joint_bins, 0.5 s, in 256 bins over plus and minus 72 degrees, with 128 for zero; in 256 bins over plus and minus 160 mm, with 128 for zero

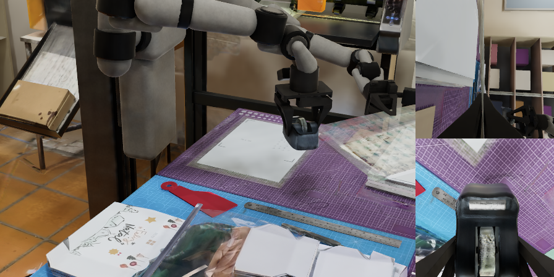R joints -90 60 -79 -94 4 -9 -78, 485 -227 168, 1 0 -100, 83 55 1, 55. L joints -42 31 -33 -54 120 57 -23, 637 113 88, 47 -88 -8, 5 -6 100, 2. Torso joints 529. Base. Camera 746 -1469 738, -32 85 -43, 94 35 0

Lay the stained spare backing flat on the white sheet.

128 128 128 128 128 128 128 40 134 148 116 96 146 113 131 0 128 128 128 128
